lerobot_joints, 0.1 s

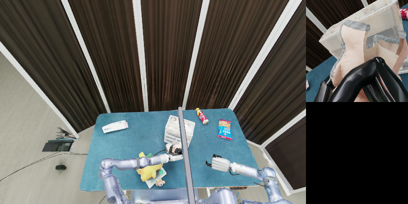R joints -6 -77 74 -67 -26 -79 -174, 286 -345 181, 34 -3 -94, 8 100 -1, 90, tips -21 77 132, -28 150 138, -33 83 83, -47 78 71, -63 78 62. L joints -56 -95 -37 -95 -141 -5 4, 401 -95 217, 95 -12 -31, -27 -82 -51, 25, tips 12 94 104, 32 122 137, 35 82 82, 45 77 65, 61 80 55. Camera -57 69 1289, 63 -1 -78, -4 -100 -3
{"right_j1.pos": -6.5, "right_j2.pos": -76.8, "right_j3.pos": 73.5, "right_j4.pos": -67.2, "right_j5.pos": -25.8, "right_j6.pos": -79.0, "right_j7.pos": -173.7, "right_grip.pos": 92, "right_thumb_x.pos": -21.4, "right_thumb_y.pos": 76.6, "right_thumb_z.pos": 132.2, "right_index_x.pos": -27.8, "right_index_y.pos": 150.2, "right_index_z.pos": 138.0, "right_middle_x.pos": -33.3, "right_middle_y.pos": 83.0, "right_middle_z.pos": 83.1, "right_ring_x.pos": -46.6, "right_ring_y.pos": 77.7, "right_ring_z.pos": 70.8, "right_little_x.pos": -62.7, "right_little_y.pos": 78.4, "right_little_z.pos": 62.1, "left_j1.pos": -56.2, "left_j2.pos": -95.4, "left_j3.pos": -37.4, "left_j4.pos": -94.7, "left_j5.pos": -140.8, "left_j6.pos": -4.6, "left_j7.pos": 4.2, "left_grip.pos": 26, "left_thumb_x.pos": 12.0, "left_thumb_y.pos": 94.1, "left_thumb_z.pos": 104.3, "left_index_x.pos": 32.3, "left_index_y.pos": 121.8, "left_index_z.pos": 136.8, "left_middle_x.pos": 34.7, "left_middle_y.pos": 82.0, "left_middle_z.pos": 81.7, "left_ring_x.pos": 45.2, "left_ring_y.pos": 77.1, "left_ring_z.pos": 65.1, "left_little_x.pos": 60.7, "left_little_y.pos": 80.5, "left_little_z.pos": 54.5}

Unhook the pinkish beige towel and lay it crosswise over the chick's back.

{"right_j1.pos": -6.5, "right_j2.pos": -76.8, "right_j3.pos": 73.5, "right_j4.pos": -67.2, "right_j5.pos": -25.8, "right_j6.pos": -79.0, "right_j7.pos": -173.7, "right_grip.pos": 98, "right_thumb_x.pos": -21.3, "right_thumb_y.pos": 77.1, "right_thumb_z.pos": 131.9, "right_index_x.pos": -27.9, "right_index_y.pos": 149.7, "right_index_z.pos": 138.0, "right_middle_x.pos": -33.3, "right_middle_y.pos": 83.0, "right_middle_z.pos": 83.1, "right_ring_x.pos": -46.6, "right_ring_y.pos": 77.7, "right_ring_z.pos": 70.8, "right_little_x.pos": -62.7, "right_little_y.pos": 78.4, "right_little_z.pos": 62.1, "left_j1.pos": -57.7, "left_j2.pos": -93.6, "left_j3.pos": -35.1, "left_j4.pos": -100.6, "left_j5.pos": -147.0, "left_j6.pos": -13.8, "left_j7.pos": 0.6, "left_grip.pos": 10, "left_thumb_x.pos": 12.2, "left_thumb_y.pos": 94.0, "left_thumb_z.pos": 105.0, "left_index_x.pos": 32.3, "left_index_y.pos": 122.2, "left_index_z.pos": 136.9, "left_middle_x.pos": 34.7, "left_middle_y.pos": 82.0, "left_middle_z.pos": 81.7, "left_ring_x.pos": 45.2, "left_ring_y.pos": 77.1, "left_ring_z.pos": 65.1, "left_little_x.pos": 60.7, "left_little_y.pos": 80.5, "left_little_z.pos": 54.5}
